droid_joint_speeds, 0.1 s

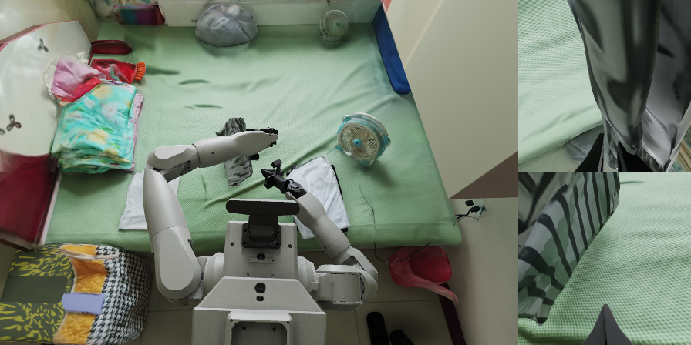R joints -9 -30 35 103 -49 -25 1, 573 5 135, 63 69 -35, 60 -73 -34, 0. L joints 83 24 -99 -85 -46 -18 92, 694 86 248, 47 49 -73, -22 87 44, 10. Camera -122 6 1468, 46 1 -89, 5 -100 1

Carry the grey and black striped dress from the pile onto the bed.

[0.02, 0.08, -0.04, -0.06, 0.08, -0.03, 0.03, 1.00, 0.00, 0.01, -0.03, 0.00, 0.00, -0.04, -0.04, 1.00]
